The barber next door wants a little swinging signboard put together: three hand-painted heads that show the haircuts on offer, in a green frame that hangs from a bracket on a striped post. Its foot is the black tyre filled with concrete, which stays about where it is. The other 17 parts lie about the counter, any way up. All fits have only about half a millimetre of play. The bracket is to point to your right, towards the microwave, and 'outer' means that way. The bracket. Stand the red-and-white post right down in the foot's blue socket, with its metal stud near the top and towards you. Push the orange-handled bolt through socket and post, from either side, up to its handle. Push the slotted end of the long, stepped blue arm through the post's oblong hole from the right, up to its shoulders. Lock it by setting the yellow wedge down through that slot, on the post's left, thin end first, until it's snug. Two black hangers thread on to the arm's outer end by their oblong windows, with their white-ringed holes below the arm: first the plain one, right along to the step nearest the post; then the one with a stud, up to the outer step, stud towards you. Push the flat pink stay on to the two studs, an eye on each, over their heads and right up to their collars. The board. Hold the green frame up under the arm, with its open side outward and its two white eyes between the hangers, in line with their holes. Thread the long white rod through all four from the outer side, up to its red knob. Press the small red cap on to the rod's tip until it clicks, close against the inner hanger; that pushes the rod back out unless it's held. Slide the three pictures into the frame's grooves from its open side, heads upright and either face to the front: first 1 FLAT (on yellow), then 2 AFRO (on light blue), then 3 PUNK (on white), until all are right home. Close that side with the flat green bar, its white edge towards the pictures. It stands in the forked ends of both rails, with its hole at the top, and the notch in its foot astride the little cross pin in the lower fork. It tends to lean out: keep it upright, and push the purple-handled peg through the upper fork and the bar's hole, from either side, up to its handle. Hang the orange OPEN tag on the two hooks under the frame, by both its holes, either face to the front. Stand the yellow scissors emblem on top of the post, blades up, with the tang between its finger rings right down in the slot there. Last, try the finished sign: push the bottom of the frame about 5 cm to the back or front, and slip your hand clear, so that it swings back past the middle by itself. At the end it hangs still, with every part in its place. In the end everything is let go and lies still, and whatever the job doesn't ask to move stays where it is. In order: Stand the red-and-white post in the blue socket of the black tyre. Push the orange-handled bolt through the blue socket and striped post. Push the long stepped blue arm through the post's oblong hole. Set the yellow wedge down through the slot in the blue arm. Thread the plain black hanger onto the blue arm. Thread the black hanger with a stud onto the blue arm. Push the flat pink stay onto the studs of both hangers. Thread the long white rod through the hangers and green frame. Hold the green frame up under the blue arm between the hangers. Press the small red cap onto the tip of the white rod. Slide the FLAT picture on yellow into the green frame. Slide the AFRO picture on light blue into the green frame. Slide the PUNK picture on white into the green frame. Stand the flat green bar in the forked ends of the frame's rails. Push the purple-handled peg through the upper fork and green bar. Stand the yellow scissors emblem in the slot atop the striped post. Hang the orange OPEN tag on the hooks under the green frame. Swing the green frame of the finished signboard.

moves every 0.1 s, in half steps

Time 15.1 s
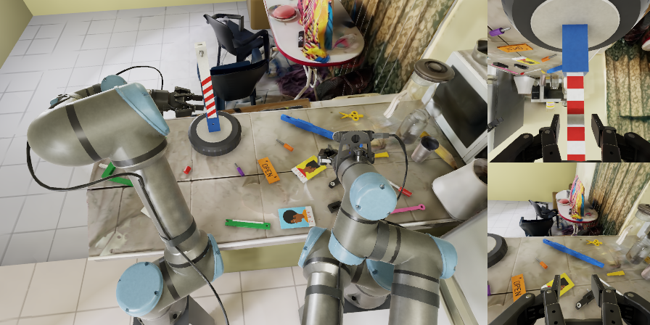C556 R562663374510558581599489495046 L455684442595526517482500598047

R514520572497494502500 L451488494
R497540562496484501500 L475494497
R489558557494478502500 L487496499
R476584559491470501500
R472596563489466502500
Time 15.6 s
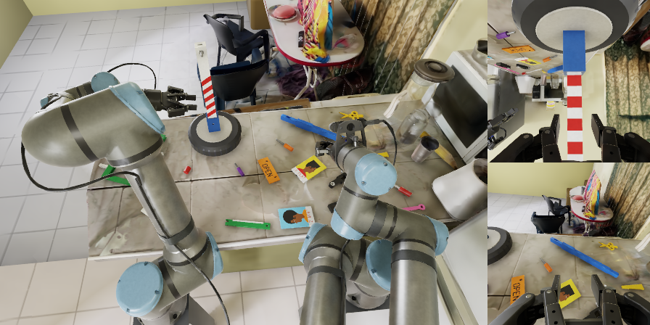C556 R561675389497561579599490511046 L450683441595526517482500598047

R468600561489464502500
R472594556492466503500
R473586551492468503500
R475582550492470503500
R474580548492470503500
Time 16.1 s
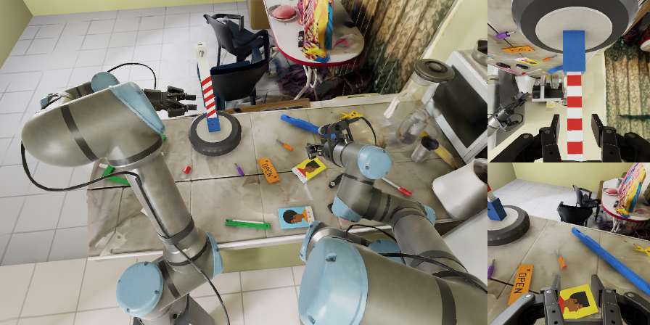C556 R555693400478566572593493535046 L450683441595526517482500598047

R475578550494470502500
R473584551491468501500
R471586555491466501500
R471588555492466503500
R471586555492466503500
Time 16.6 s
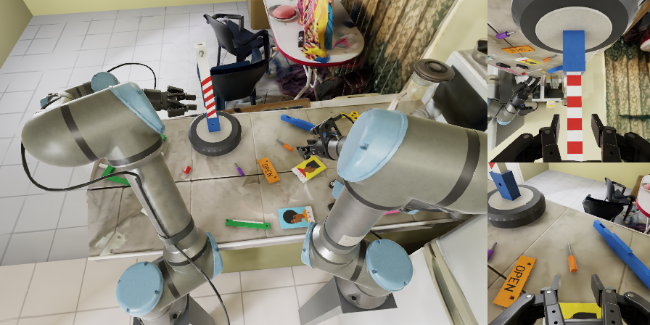C556 R548714413458570558580498560046 L450683441595526517482500598047

R476572544494474502500
R481558536494478502500
R490530518497488502500
R495512508498494501500
hold
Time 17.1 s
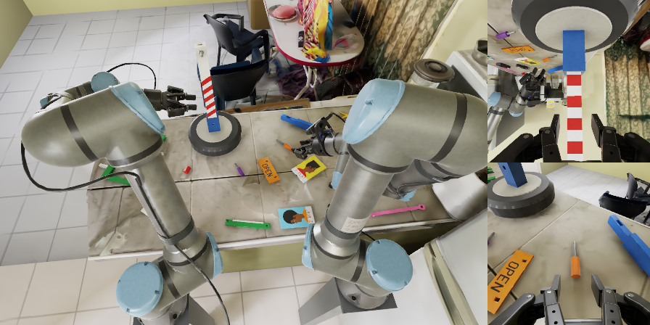C556 R545724419451571550572501570046 L450683441595526517482500598047

hold
hold
hold
R490516511
R482530524
R474544534
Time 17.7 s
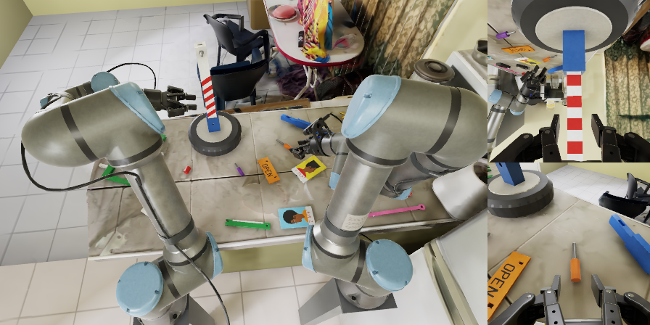C556 R543727422451571550572500569046 L450683441595526517482500598047

R474544534
R475542531
R477536527
R486522516500500500460
R494510506500500500460
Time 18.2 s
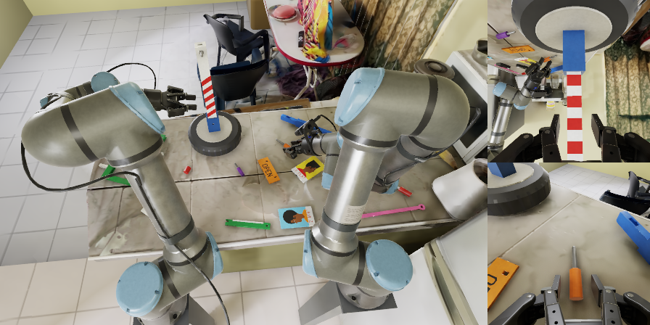C556 R538734427451571550572500570046 L450683441595526517482500598047

R500500500502500499460
R500500500500500500470
R500502500500500500483
R500502500500500500483
R502500499500502500483
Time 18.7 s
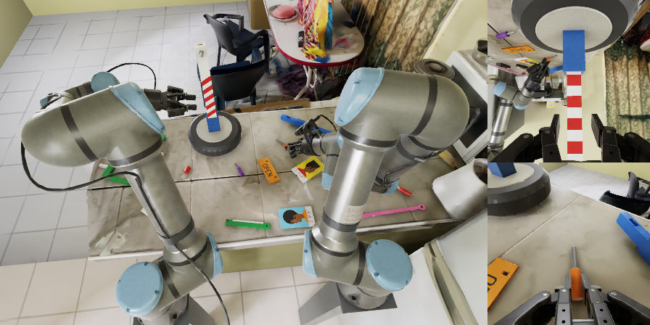C556 R538734427451571551572500569017 L450683441595526517482500598047

hold
hold
hold
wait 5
R501478502
R501454502
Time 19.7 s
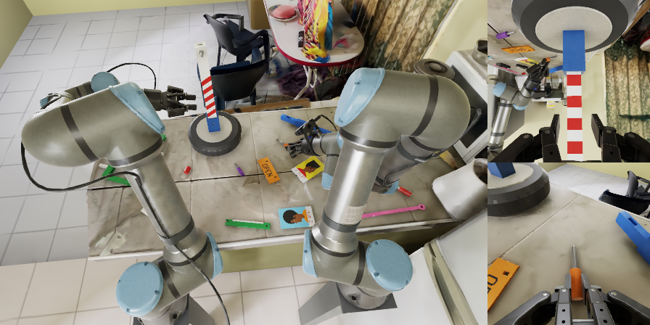C556 R538734427451571551572500569017 L450683441595526517482500598047

R493434500503502501490
R487432499503506501490
R467444493503516501490
R453456490504524502490
R420470483505532504490
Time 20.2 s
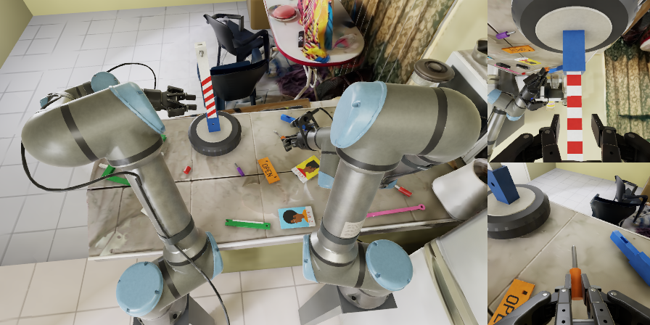C556 R534721426456570556578500562017 L450683441595526517482500598047

R399472480507534503490
R372478476504534502490
R366478477506532501490
R360480479505530504490
R360480479507528503490
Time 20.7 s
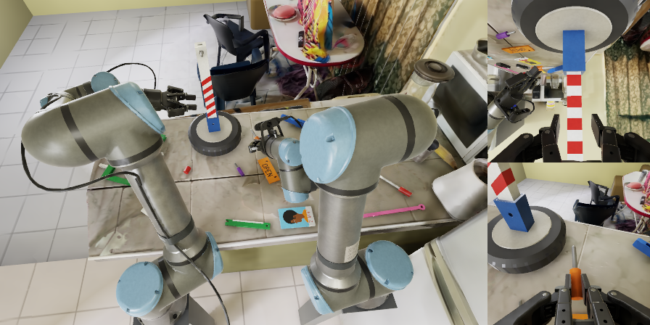C556 R504715421473566570593499537017 L450683441595526517482500598047

R358484480504526502490
R359486477504524502490
R373488480502520503490
R386490483504516502490
R412492490501512502490
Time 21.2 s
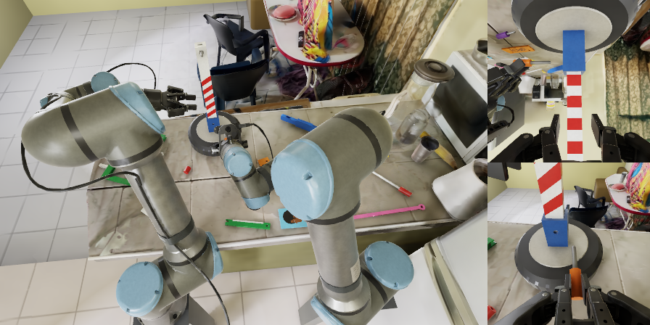C556 R475712416484564575598500521017 L450683441595526517482500598047

R429496494501508502490
R456498509
R469500525500502500490
R486500523
R493500512
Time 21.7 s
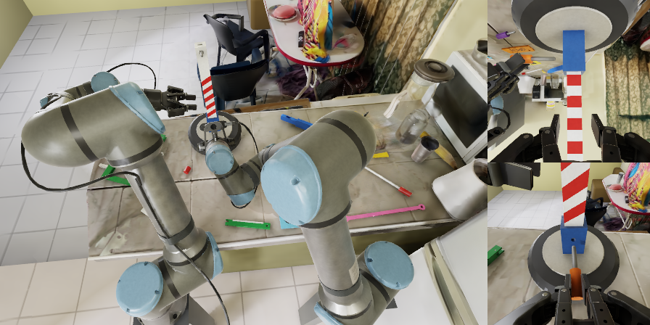C556 R467711419487564576598500518017 L450683441595526517482500598047

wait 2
R497502507
R496502512
R495500515
R498500511
R497500509
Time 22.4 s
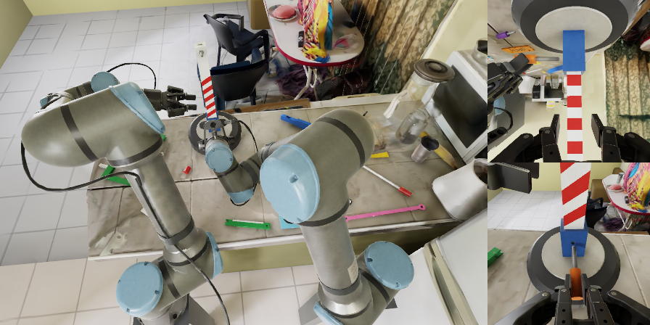C556 R467711421487564576598500517017 L450683441595526517482500598047

R497502509
R495502510499500498490
R498502511
R498500508
R499500506
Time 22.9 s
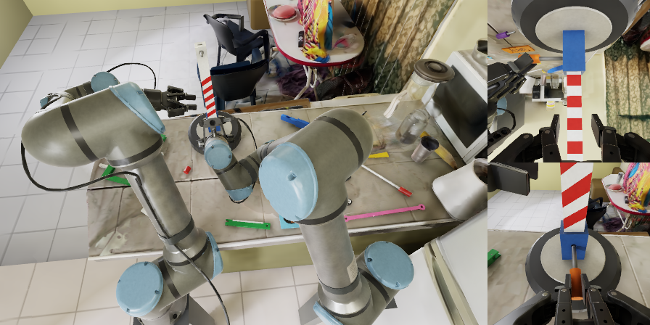C556 R466711423487564576599499517017 L450683441595526517482500598047

R497500507
R497500507
R497502507
R499502506
R497502507
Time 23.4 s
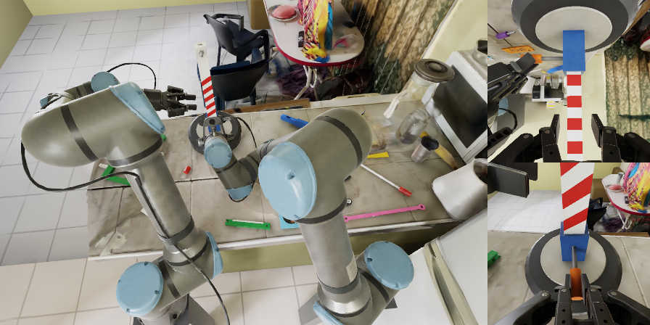C556 R466711424487564576599499517017 L450683441595526517482500598047

R497500507
R497502507
R499502506
R499502506
R497500507
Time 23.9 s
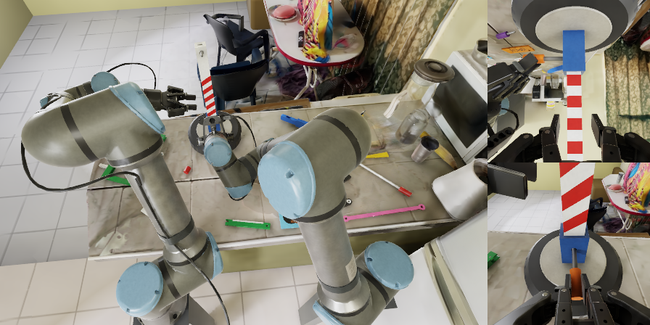C556 R466711425487564576599499517017 L450683441595526517482500598047

R497500507
R497502507
R498502504
R498502504
hold
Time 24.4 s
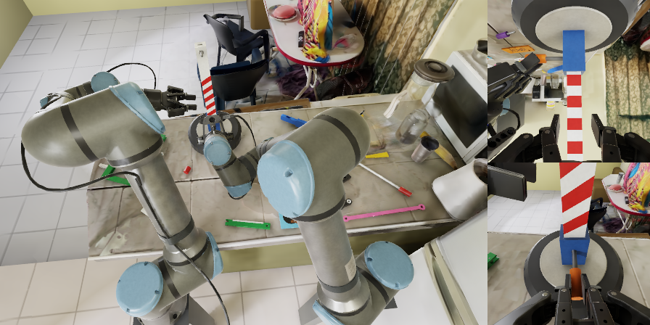C556 R466711426487564576599499517017 L450683441595526517482500598047

hold
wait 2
R497500507
R497500514
R496500517
R498500511
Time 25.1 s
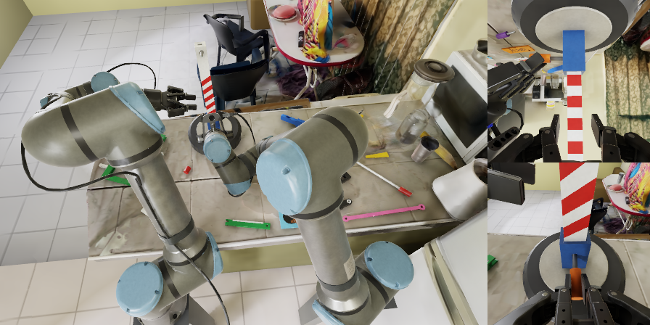C556 R465711429487564576598499517017 L450683441595526517482500598047

R498500508
R498500511
R499500513
R498500511
R498500508
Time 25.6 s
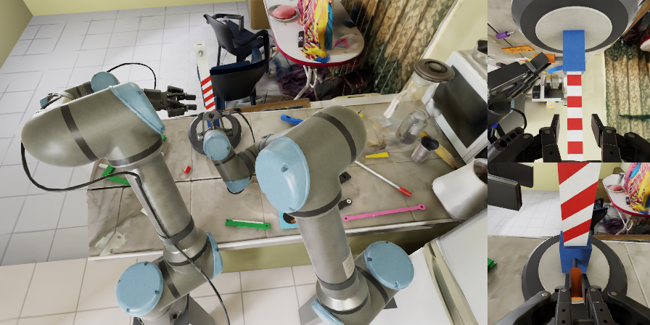C556 R465711431487564575598499517017 L450683441595526517482500598047

R498500508
R498500508
R499500510
R499502510
R498502508
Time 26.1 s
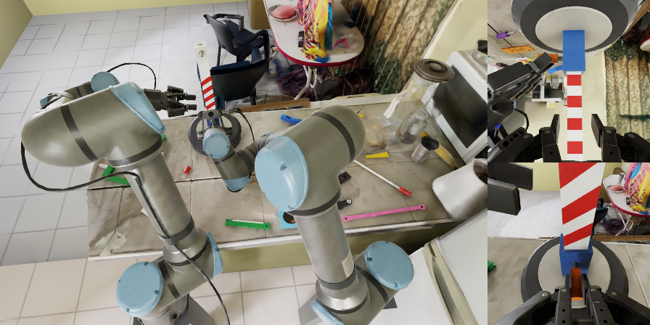C556 R464711432487564575598499517017 L450683441595526517482500598047

R500502507
R498502508
R499502506
R499502503
R499502503
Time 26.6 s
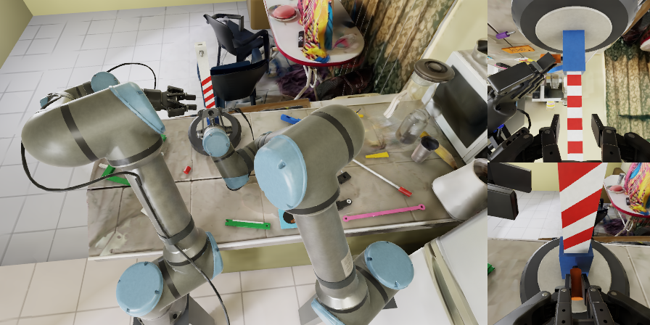C556 R464711434487564576598499517017 L450683441595526517482500598047

R501502504
R499502506
R499502506
R499502506
R499502506
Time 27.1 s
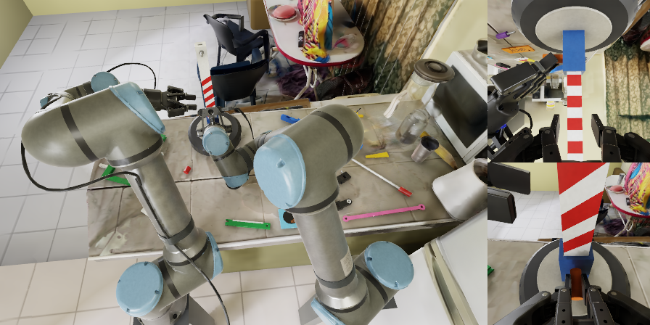C556 R464711435487564576598499517017 L450683441595526517482500598047

hold
R500500500
R500500500
hold
hold
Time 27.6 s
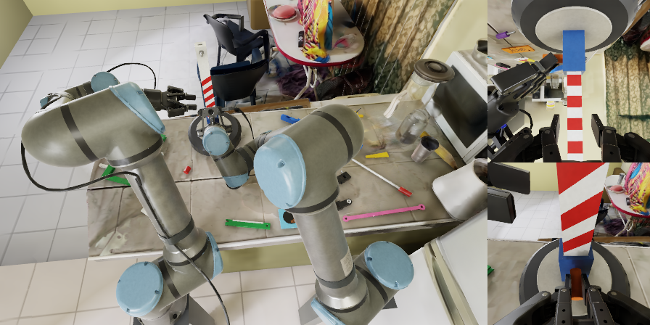C556 R464711435487564576598499517017 L450683441595526517482500598047

hold
hold
R501500497500500500514
R501500497500500500514
R500500500500500500514
R500498500500500500508
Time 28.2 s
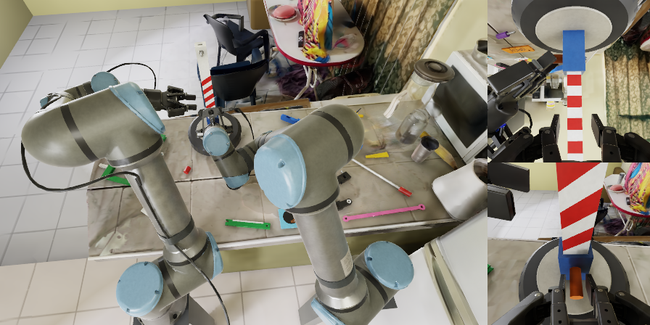C556 R464711434487564575598499517031 L450683441595526517482500598047

hold
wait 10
R502486484
R505472468
R512460452
R515460450
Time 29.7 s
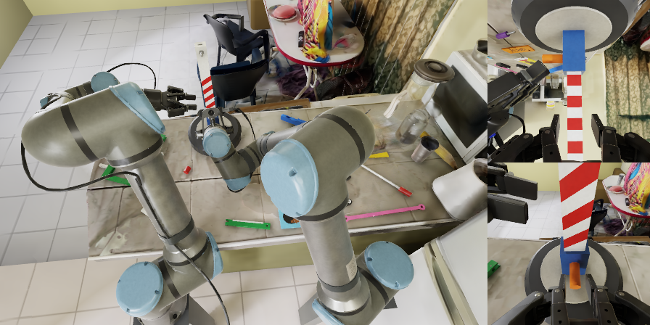C556 R465707430487564575598499518031 L450683441595526517482500598047

R527468461499496498513
R536480474499492498513
R559498495495486496513
R575508509493484497500
R603518519491478494500
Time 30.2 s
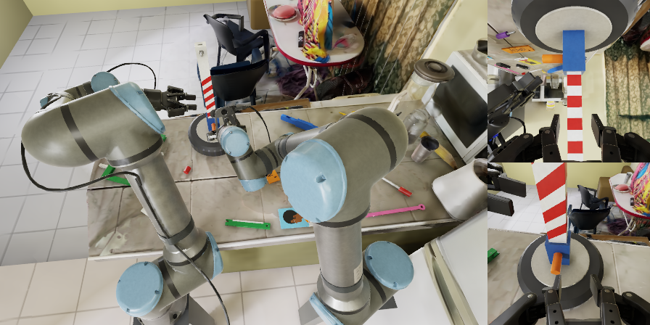C556 R477704425482567572596498526044 L450683441595526517482500598047

R617520522491472494500
R631522525490470492500
R632522527491470494500
R634524527490470492500
R636526526490468492500
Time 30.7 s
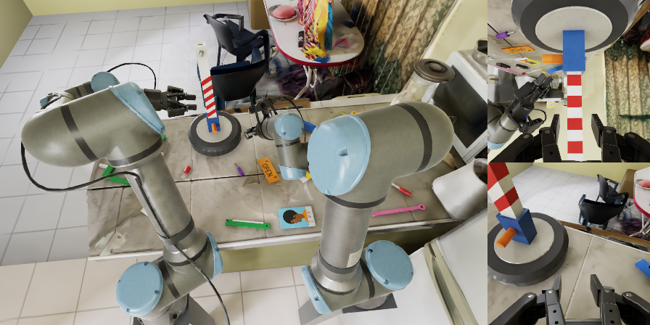C556 R507709431469573561587496549044 L450683441595526517482500598047

R636526526490468492500
R635526524490470492500
R635524524488470493500
R635524524488470493500
R634522527491468494500
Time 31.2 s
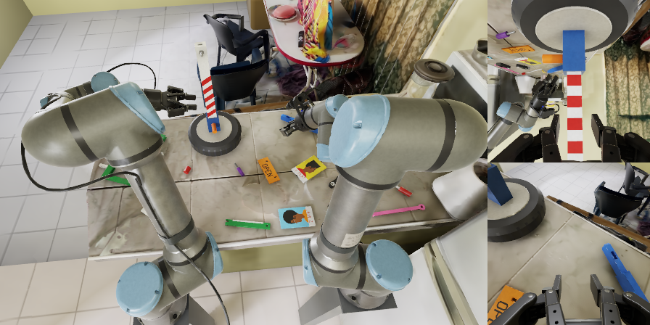C556 R537715436461580545572496569044 L450683441595526517482500598047

R634524527491470494500
R636524526490470492500
R636526526488470493500
R622524523491472494500
R611522521492474495500
